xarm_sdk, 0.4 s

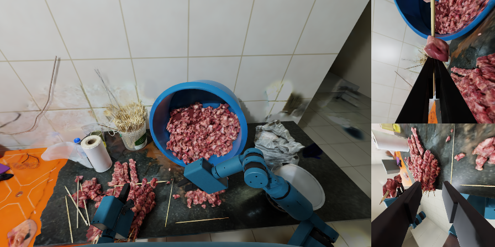R 394 0 207, 9 70 -71, -14 -70 -70, 29. L 393 227 199, 100 -8 0, -3 -34 -94, 2. Base. Camera 60 0 798, 77 -1 -63, 0 -100 1
right.set_servo_cartesian([393.6, 0.1, 206.7, -135.4, 1.7, -9.3])
right.set_gripper_position(347)
left.set_servo_cartesian([392.6, 227.0, 198.6, -90.3, -19.8, -94.5])
left.set_gripper_position(26)
base.move(0.0, 0.0, 0.0)

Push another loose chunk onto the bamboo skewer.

right.set_servo_cartesian([410.4, -19.4, 137.7, -163.0, 1.0, -14.0])
right.set_gripper_position(352)
left.set_servo_cartesian([392.7, 226.9, 198.6, -90.2, -19.9, -94.5])
left.set_gripper_position(0)
